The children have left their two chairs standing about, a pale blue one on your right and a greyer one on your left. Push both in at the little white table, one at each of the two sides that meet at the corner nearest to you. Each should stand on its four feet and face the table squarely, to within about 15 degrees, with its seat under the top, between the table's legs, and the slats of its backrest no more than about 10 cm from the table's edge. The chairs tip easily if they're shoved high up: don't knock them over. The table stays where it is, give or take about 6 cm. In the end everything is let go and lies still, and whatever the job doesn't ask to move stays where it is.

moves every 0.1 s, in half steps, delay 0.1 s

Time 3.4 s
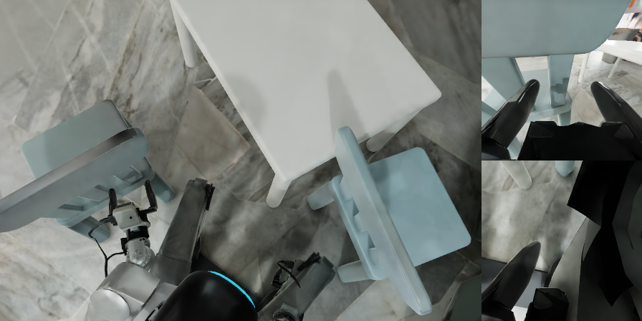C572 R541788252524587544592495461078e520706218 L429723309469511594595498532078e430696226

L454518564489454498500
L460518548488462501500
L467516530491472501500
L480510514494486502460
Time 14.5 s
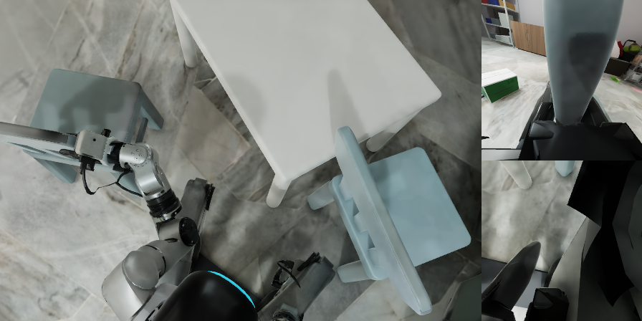C572 R541788252524587544592495461078e520706218 L403688320403508525523486596025e465700271

L551498535502546499490
L558498537503548498490
L562500537503550498490
L565498537505550497490
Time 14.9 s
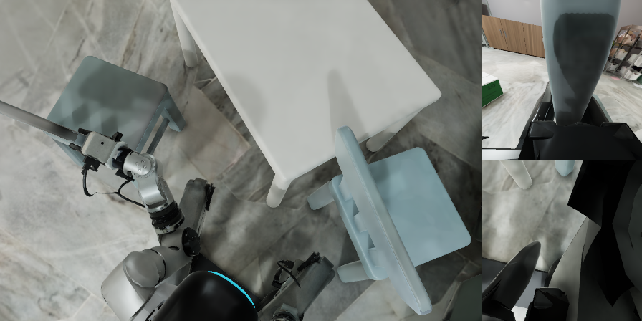C572 R541788252524587544592495461078e520706218 L410688324411508546544487589025e466702266

L568498538505550497490
L571500538504550495490
L576500539504550495490
L582500540502550496490
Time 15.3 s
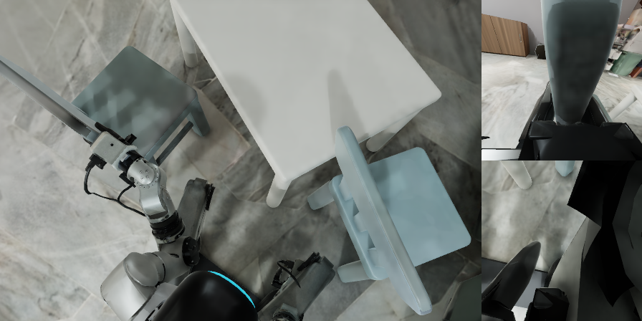C572 R541788252524587544592495461078e520706218 L418688329425508566565487575025e465704263

L595500548502550496490
L609502558501550494490
L616500568503542493490
L621500574503536493490
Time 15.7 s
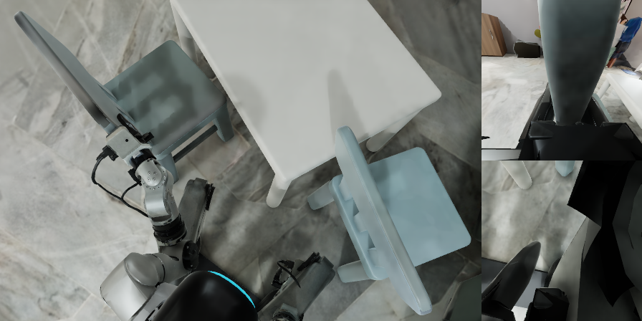C572 R541788252524587544592495461078e520706218 L431688337441509580579487560025e466703263

L617502576504526495490
L613502574502520496490
L608502573502514496490
L604504571500510497490
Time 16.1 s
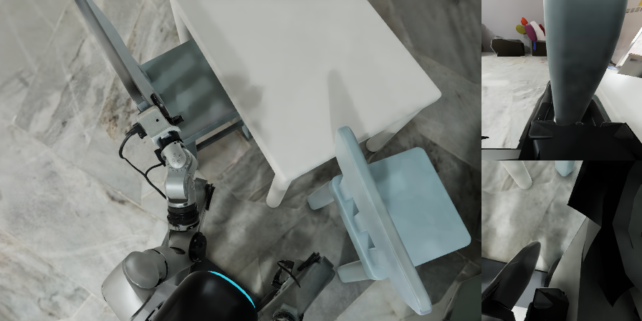C572 R541788252524587544592495461078e520706218 L449688351450509586585485551025e471698269

L600502566502508499490
L594502561502506499490
L581502549502506499490
L571504538500506497490
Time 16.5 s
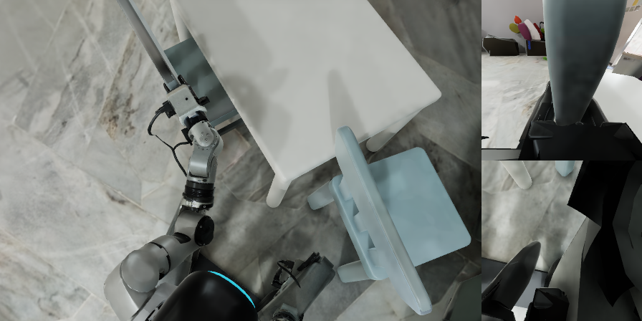C572 R541788252524587544592495461078e520706218 L462688362452508587586485549025e474691277

L553504524
L540502516
L529502507
L523502501
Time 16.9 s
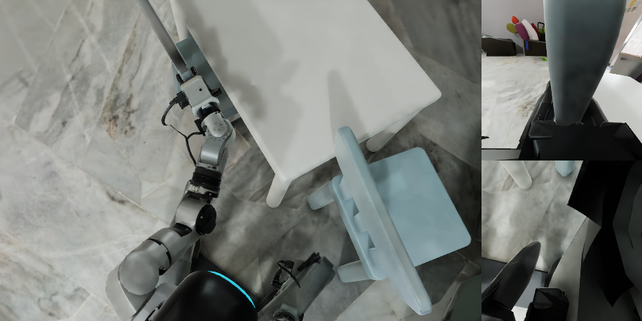C572 R541788252524587544592495461078e520706218 L467689366452508587586485548025e475687281

L520502498
L520502498
L520502498
L520502498
L520502498
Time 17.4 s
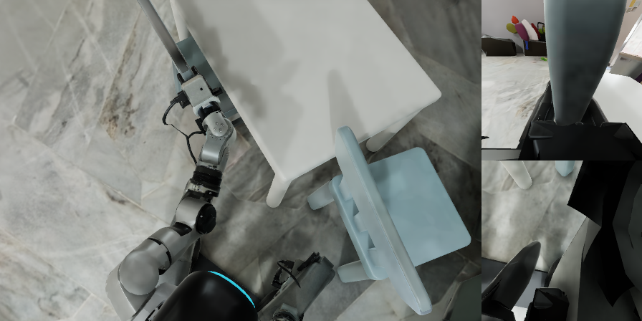C572 R541788252524587544592495461078e520706218 L467689366452508587586485549025e476686281

L516500499
L512500499
L510498500
L508500501
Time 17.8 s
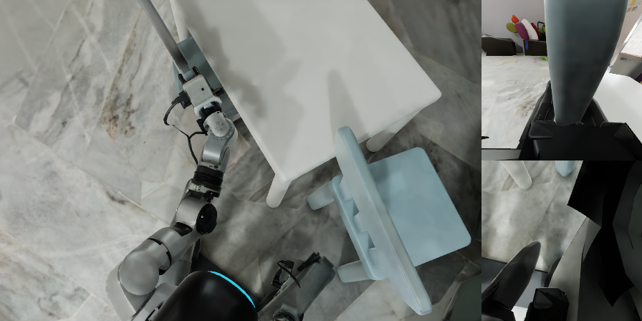C572 R541788252524587544592495461078e520706218 L468689365452508587586484549025e476686281

L506498501
hold
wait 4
R503498500e500500500
R513494505502502496500e500500497
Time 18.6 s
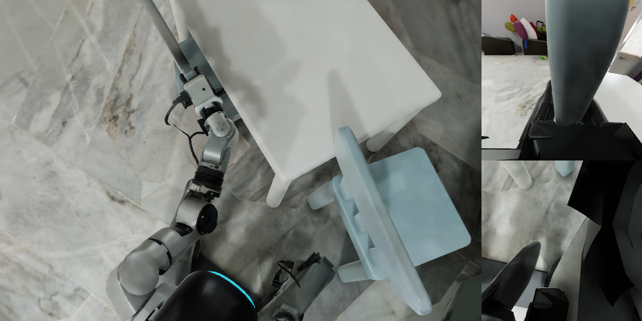C572 R541788252524587544592495461078e520706218 L469689366453509588587484548025e476686281

R529488509505506489500e498502494
R542480512507510483500e498502490
R558468516510512476500e496504483
R568456523514514471500e496506481
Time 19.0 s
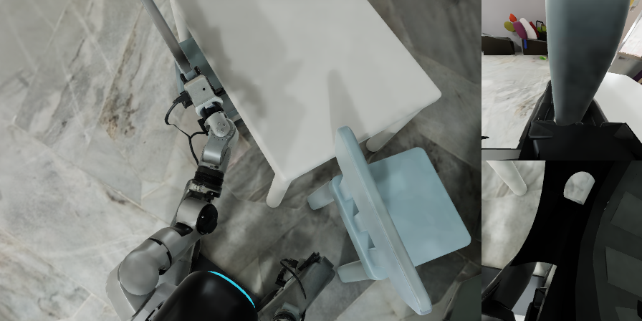C572 R547785254533583546589488457078e520706217 L469689366453509588587484547025e476686281

R571446528515518470500e499504481
R576436528519522467500e499504481
R573426524521522468500e496504476
R572414523523524467500e494504475
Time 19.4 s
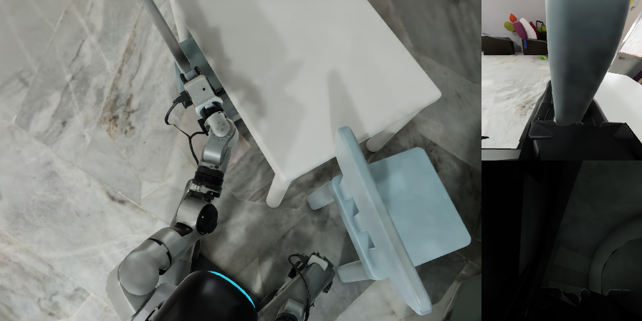C572 R559775258553570548580477445078e519707213 L469689366453509588587484547025e476686281

R569404522526524467500e493504473
R561396521529524468500e493504473
R552390515531524471500e493502473
R541386510530524474500e494502470
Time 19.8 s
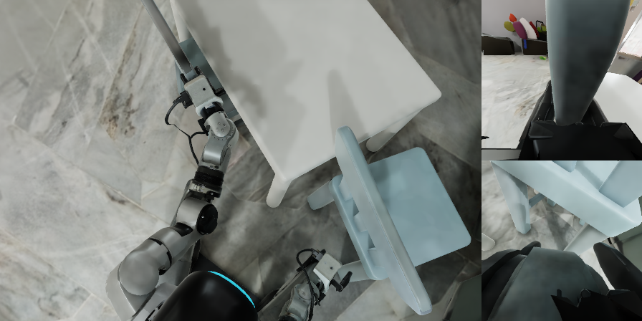C572 R569759260572550548566472430078e517708208 L469689366453509588587484547025e476686281

R532386507531524478500e493502473
R522388504532522480500e493500473
R513392498532520483500e494500475
R508398494530520487500e494500475
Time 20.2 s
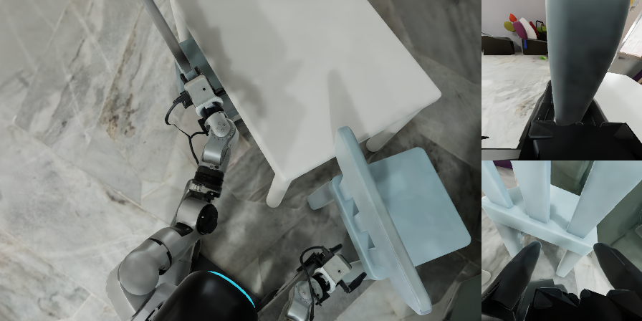C572 R573741261583532545553478418078e516708203 L469689366453509588587484547025e476686281

R501404492529518489500e494498477
R498414490527514493500e495498479
R495424486525512494500e495498479
R494434487521510495500e496498483
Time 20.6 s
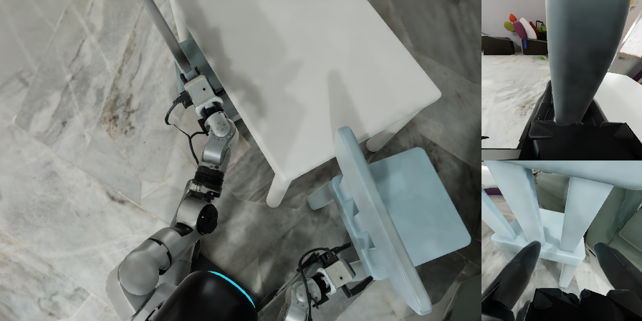C572 R573727259589522541544489411078e515708199 L469689366453509588587484547025e476686281

R495446489518510497500e496498488
R496458491513506498500e498498490
R497472492509504499500e500498493
R501484494e499500496
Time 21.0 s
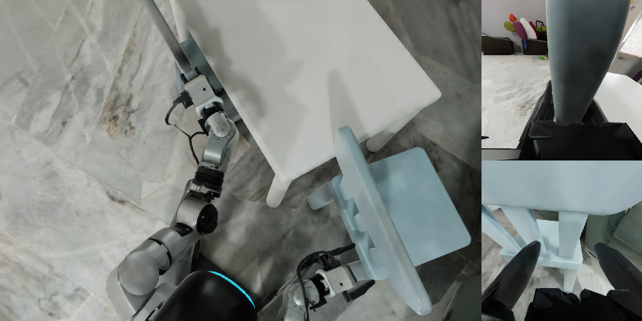C572 R571721257590518539540496408078e514708197 L469689365454509588587484547025e476686281

R502492496
R502494496
R502494496
R503494498
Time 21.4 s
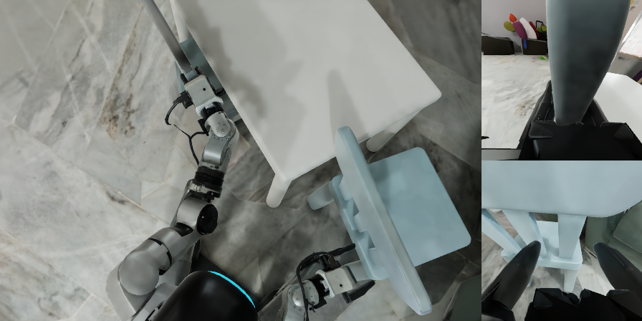C572 R571720257591517539540496408078e514708197 L469689365454509588587484547025e476686281

R503496498
hold
hold
hold
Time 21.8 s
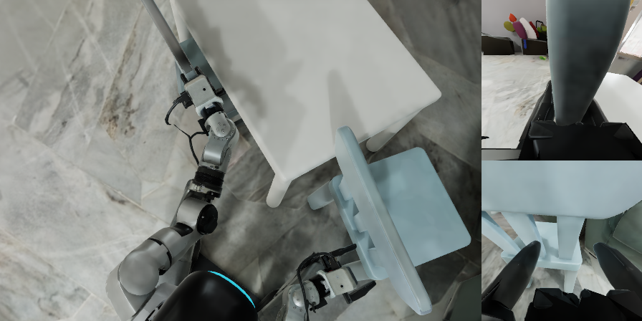C572 R572719257591517538539497408078e514708198 L469689365454509588587484547025e476686281

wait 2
R522504507500504500500 L500500500500500500522
R544506513500508500500 L500500500500500500522
R564510518500512500500 L509500474500498500540
R571514518498514501500 L506500449497492500535
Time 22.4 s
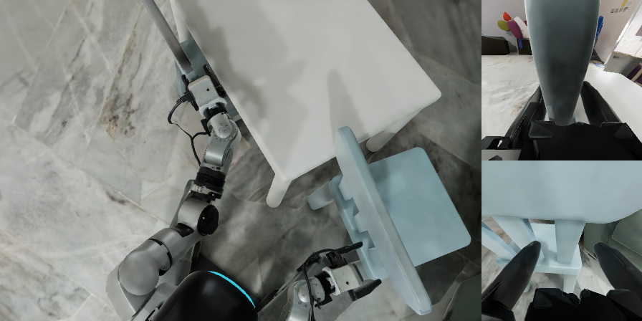C572 R578720259592516534535497407078e517708202 L473689365458509590589483543057e478687278

R560514512498512501500 L510492427500490503521
R543514506498510501500 L509484418502488503506
R523506501500506500460 L502484433502488503500
R513500501500502500460 L492486454502488503500
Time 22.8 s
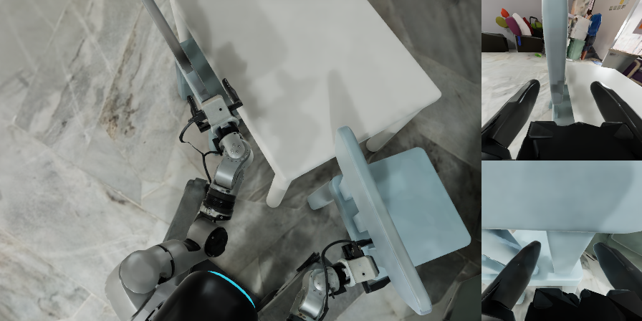C572 R586722261594518528529496405063e521707208 L480688352459510591589482542078e482691270

R504496502502500499460 L482492478501488504500
R504496499502502499460 L480500489501490504500
R504494499500502497460 L479504495499492506500
R504494499500502497460 L479504495498492504500
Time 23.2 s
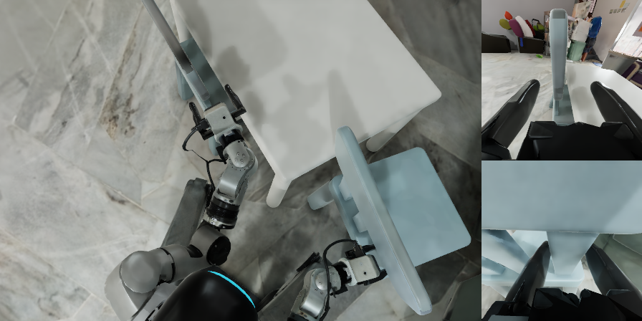C572 R586722262594518530531496405047e521707208 L481687349458509590588482543078e483692267

R504496499 L480504497500492503500
R504496499 L482506498500492503500
R504496499 L484504499500492503500
R502496499 L490504500
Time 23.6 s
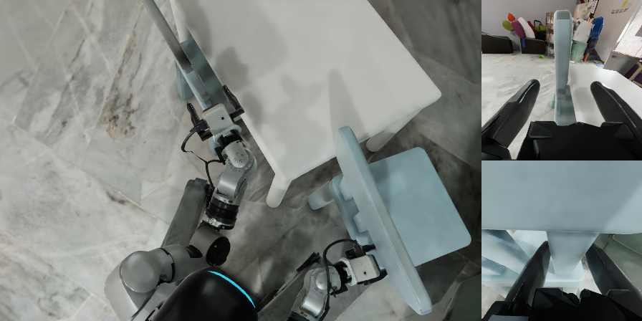C572 R586722262594517530531497405047e521707208 L479687349456509589588483545078e483692267

R502496499 L493502500
R502496499 L496500501
hold
hold
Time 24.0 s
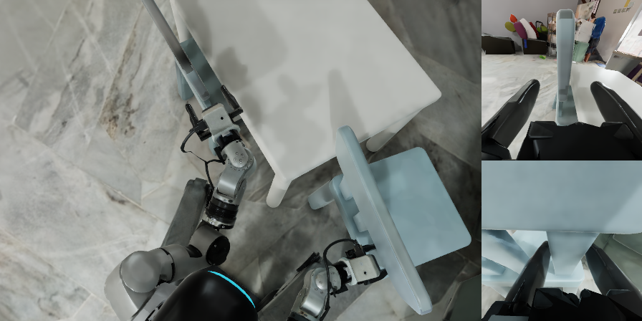C572 R586722262594518530531497405047e522707207 L478687349454509589587484547078e483692267

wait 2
R501498492500496500490 L518502505496514498500
R501498484500492500490 L537504511494526495500
R501498467500484500490 L574508519489552491500
R501498456500478500490 L607512523485572489500
R503498449502474499490 L625510510480584489500
